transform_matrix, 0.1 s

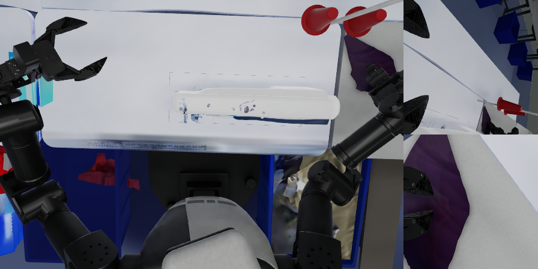R 435 -593 20, 26 -27 -93, -70 -71 1, 25. L 518 271 318, 40 -75 -53, -88 -47 0, 91. Camera 446 9 1176, -20 0 -98, 0 -100 0
right matrix: 0.665 -0.700 0.260 0.435 -0.647 -0.714 -0.266 -0.593 0.372 0.008 -0.928 0.020; gripper: 0.025
left matrix: 0.250 -0.882 0.400 0.518 -0.470 -0.472 -0.746 0.271 0.847 -0.001 -0.532 0.318; gripper: 0.091

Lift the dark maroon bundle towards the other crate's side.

right matrix: 0.667 -0.694 0.270 0.437 -0.643 -0.720 -0.262 -0.589 0.376 0.001 -0.926 0.017; gripper: 0.000
left matrix: 0.250 -0.882 0.400 0.518 -0.470 -0.471 -0.746 0.271 0.847 -0.001 -0.532 0.317; gripper: 0.092
